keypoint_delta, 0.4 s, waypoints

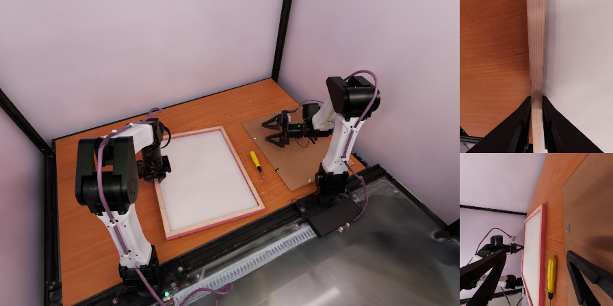R 146 707 717, -95 24 18, 26 96 11, 86. L -259 721 492, -13 99 1, 93 12 35, 15. Camera 782, 0 76 65, 100 0 0

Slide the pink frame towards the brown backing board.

R500500500499496499502505501 L530448508447493478476489488
